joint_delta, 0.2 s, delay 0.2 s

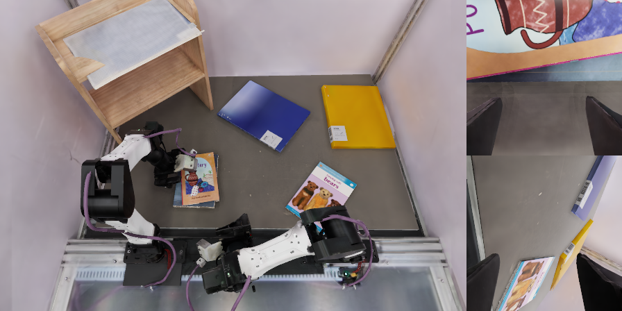R joints 104 113 73 -58 57 8, 63 13 86, 82 14 -56, 55 11 83, 69. L joints -1 93 55 -53 21 91, 263 274 34, -2 -36 -93, -100 4 1, 73. Camera -166 12 954, 48 4 -87, 0 -100 -4

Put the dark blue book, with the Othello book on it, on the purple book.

R500500500500499500499 L501513466541501499501
